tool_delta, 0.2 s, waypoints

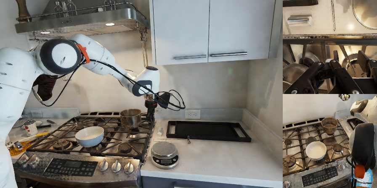R 27 411 899, -5 96 27, -30 24 -92, 40. Camera 587, -2 25 97, 100 8 0

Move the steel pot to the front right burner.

R451501487500503516501
